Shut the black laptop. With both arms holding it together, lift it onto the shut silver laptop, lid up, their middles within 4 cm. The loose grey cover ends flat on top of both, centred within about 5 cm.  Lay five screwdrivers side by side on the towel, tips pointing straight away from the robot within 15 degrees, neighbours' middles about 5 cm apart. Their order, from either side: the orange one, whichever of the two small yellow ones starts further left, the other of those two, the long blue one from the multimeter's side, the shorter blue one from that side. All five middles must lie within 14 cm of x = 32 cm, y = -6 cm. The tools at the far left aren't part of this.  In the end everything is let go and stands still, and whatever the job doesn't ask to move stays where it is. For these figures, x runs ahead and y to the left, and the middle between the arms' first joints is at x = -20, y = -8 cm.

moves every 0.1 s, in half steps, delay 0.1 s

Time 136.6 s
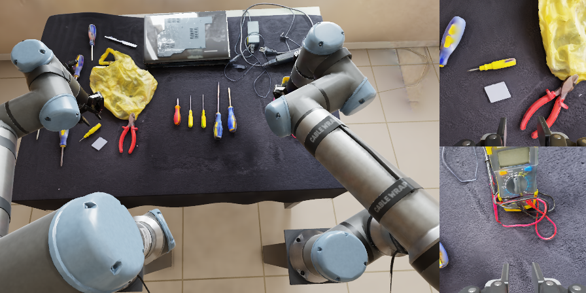C570 R553700352500600499594500466028 L398705347500600500583500556036

hold
hold
hold
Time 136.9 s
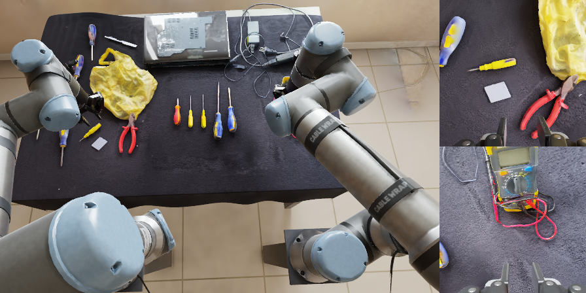C570 R553700352500600500594500466028 L398705347500600500583500556036

done
